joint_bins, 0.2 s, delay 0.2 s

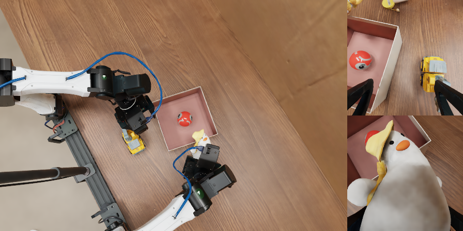R joints 3 95 69 -43 -22 -38, 373 -168 134, 31 40 -86, 72 -69 -5, 65. L joints -25 84 61 -44 29 58, 263 40 156, 10 -59 -80, -100 -6 -7, 79. Camera 282 -126 1129, 8 14 -99, 87 -49 1

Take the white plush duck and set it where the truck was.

142 132 134 127 128 125 67 144 136 134 137 147 135 220
